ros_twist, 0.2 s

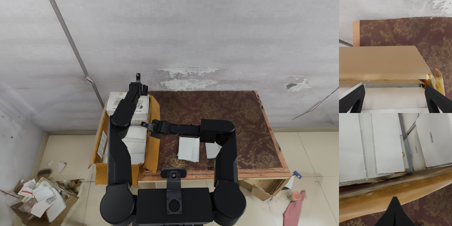R 457 113 268, 38 47 -80, 93 -23 30, 0. L 746 200 278, 48 -1 -87, -2 -100 0, 74. Camera -105 36 1309, 55 -3 -83, -2 -100 2

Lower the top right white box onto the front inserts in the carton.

right_twist: {linear: {x: 0.044, y: 0.090, z: -0.036}, angular: {x: 0.00, y: 0.00, z: 0.00}}
right_gripper: {position: 0.000}
left_twist: {linear: {x: -0.050, y: -0.005, z: -0.001}, angular: {x: 0.01, y: 0.30, z: -0.03}}
left_gripper: {position: 0.075}
